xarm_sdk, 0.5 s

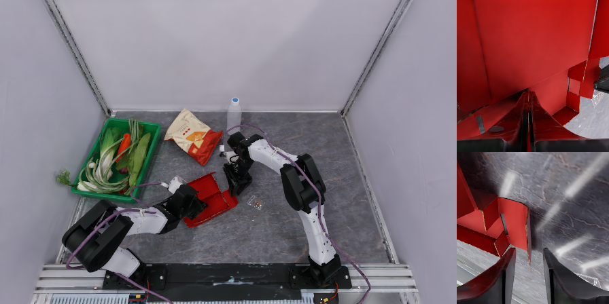R 303 -27 30, -20 37 -91, 43 -80 -42, 28. L 255 89 16, 64 -33 -70, 37 -66 65, 0. Camera -160 16 981, 56 -2 -83, 0 -100 2
right.set_servo_cartesian([302.6, -26.9, 29.7, -155.4, 0.2, 28.0])
right.set_gripper_position(277)
left.set_servo_cartesian([254.9, 88.5, 16.5, 136.9, -17.8, 44.9])
left.set_gripper_position(0)

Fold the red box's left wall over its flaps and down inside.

right.set_servo_cartesian([299.3, -22.9, 22.7, -155.6, 0.2, 28.2])
right.set_gripper_position(269)
left.set_servo_cartesian([249.6, 93.4, 8.9, 139.1, -17.9, 44.1])
